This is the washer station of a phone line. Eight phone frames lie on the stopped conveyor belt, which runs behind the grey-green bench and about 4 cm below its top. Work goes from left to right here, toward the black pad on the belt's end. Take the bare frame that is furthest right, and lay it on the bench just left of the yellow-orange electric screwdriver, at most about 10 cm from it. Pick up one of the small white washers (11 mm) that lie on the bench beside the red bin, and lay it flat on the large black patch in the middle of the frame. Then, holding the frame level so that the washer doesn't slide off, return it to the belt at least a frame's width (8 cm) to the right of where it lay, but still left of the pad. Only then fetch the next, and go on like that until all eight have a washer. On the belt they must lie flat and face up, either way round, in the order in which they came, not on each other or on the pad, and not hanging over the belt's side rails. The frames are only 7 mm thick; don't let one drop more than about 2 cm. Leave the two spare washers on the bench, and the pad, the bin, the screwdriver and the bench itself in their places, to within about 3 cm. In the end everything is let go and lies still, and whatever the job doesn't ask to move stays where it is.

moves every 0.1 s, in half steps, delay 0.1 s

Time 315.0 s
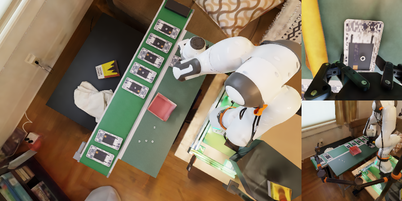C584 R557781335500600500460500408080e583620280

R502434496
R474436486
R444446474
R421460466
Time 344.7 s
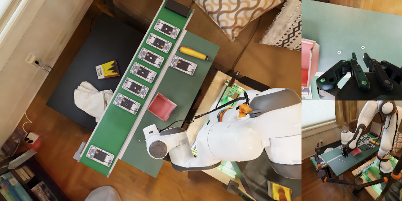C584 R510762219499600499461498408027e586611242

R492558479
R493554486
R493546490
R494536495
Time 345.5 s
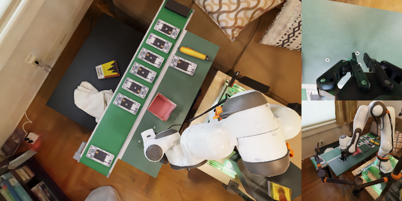C584 R508774213501600497460498408027e573618241

R501514507506502501500
R502514505506502501500
R501512507506502501500
R501510507506502501500
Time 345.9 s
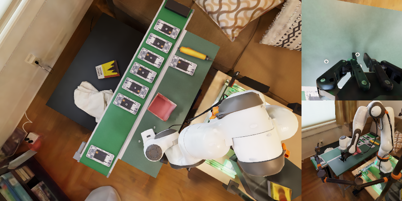C584 R508776213501600497460498408027e571619241

R502506505506502501500
R502502505506502501500
R502500505506500501500
R501500507506500501500
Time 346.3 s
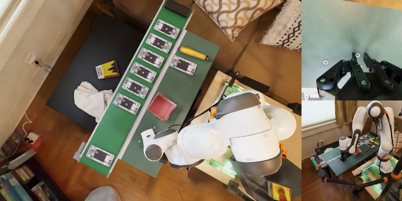C584 R508777213501600497460498408027e570620240

R503500508506500501500
R504500506
R505498504
R503498503
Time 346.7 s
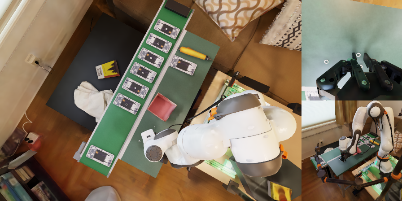C584 R508777213500600499460499408027e570620240

R503498503
R503496503
R503496503
R503496503
R504496502
R502496501
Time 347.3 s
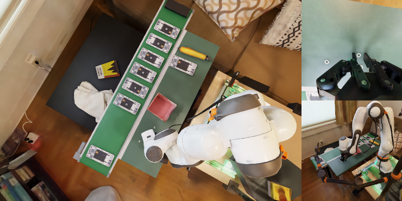C584 R508777213500600500460500408027e570620239

R502496501
R500496500
hold
hold
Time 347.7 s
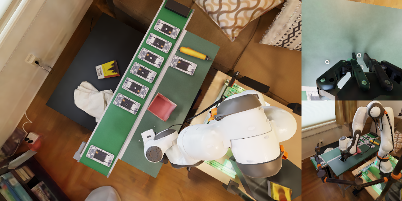C584 R508777214500600500460500408027e570619239

hold
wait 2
R498504499500500500495
R494508499500500500495
R492510499
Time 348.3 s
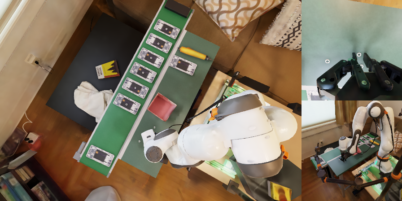C584 R508777214500600500460500408024e570619240

R492512499
R492516499
R494518499
R494520499
R492520499
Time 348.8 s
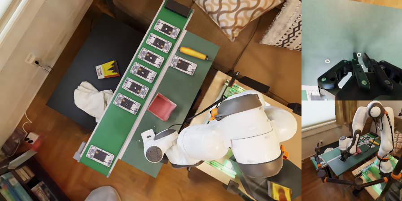C584 R508777214500600501460501408022e570619240

R492520499
R490520498
R490520498
R489518495
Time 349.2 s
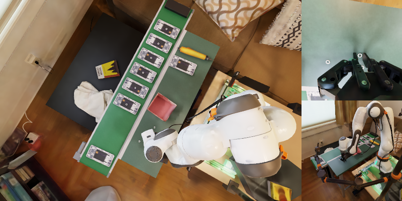C584 R508778214501600501460501408022e569620239

R489518495
R489518495
R491520496
R490520498
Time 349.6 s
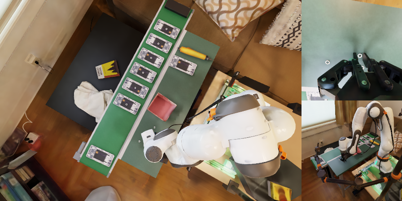C584 R508778214501600501460501408022e569620239

R491520496
R491516496
R491518496
R491518496
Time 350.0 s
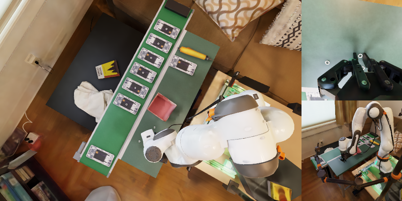C584 R508779214501600501460502408022e568621239

R491520496
R494522495
R500500500500500500500
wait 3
R500500500500500500478
R500500500500500500478
R500500500500500500481
R500500500500500500491
